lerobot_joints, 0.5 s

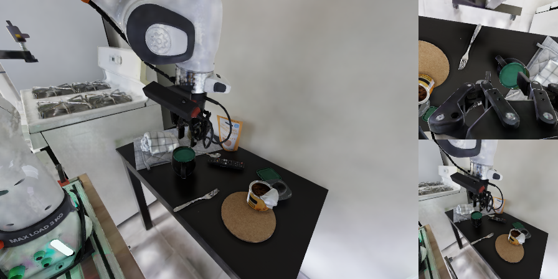R joints -1 -24 -19 -151 3 126 -28, 366 -95 246, -1 18 -98, -14 97 17, 45. Camera 107 -432 510, 62 58 -53, 70 -71 3
{"j1.pos": -0.6, "j2.pos": -24.0, "j3.pos": -19.1, "j4.pos": -151.4, "j5.pos": 2.5, "j6.pos": 125.7, "j7.pos": -28.0, "grip.pos": 54}

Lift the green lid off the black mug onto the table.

{"j1.pos": 10.1, "j2.pos": -18.3, "j3.pos": -12.1, "j4.pos": -157.6, "j5.pos": -4.6, "j6.pos": 139.6, "j7.pos": -43.3, "grip.pos": 26}
